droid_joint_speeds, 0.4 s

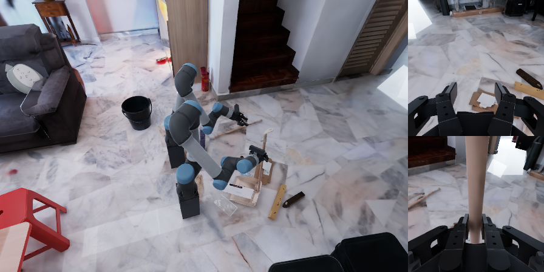R joints -225 -94 138 -159 -29 -70, 524 -274 571, 76 49 -43, 58 -80 13, 17. L joints -214 -75 134 -207 -76 -6, 578 90 518, 82 -27 -51, -33 -94 -3, 55. Camera -94 -995 1653, 19 66 -73, 96 -28 0

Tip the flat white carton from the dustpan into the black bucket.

[0.46, 0.08, -0.40, -0.05, -0.34, 0.57, 1.00, 0.00, 0.00, 0.00, 0.00, 0.00, 0.00, 0.35]
